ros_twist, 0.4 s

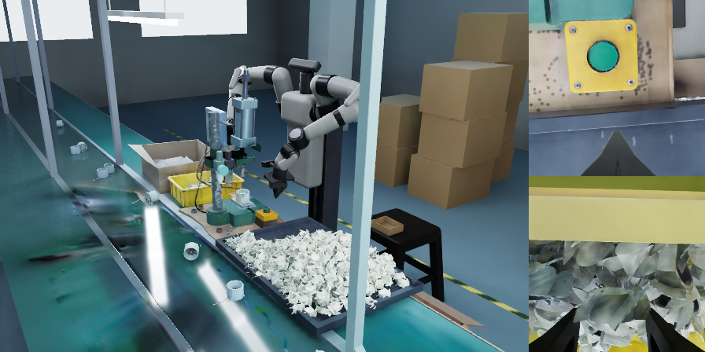R 295 -245 65, 36 -4 -93, 10 99 0, 41. L 299 213 141, -2 -26 -97, -99 11 -1, 0. Camera 1281 1545 823, -54 -77 -34, -82 57 0

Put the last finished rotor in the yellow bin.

right_twist: {linear: {x: 0.000, y: 0.000, z: 0.000}, angular: {x: 0.01, y: -0.01, z: 0.00}}
right_gripper: {position: 0.054}
left_twist: {linear: {x: 0.000, y: 0.000, z: 0.000}, angular: {x: 0.00, y: 0.00, z: 0.00}}
left_gripper: {position: 0.000}
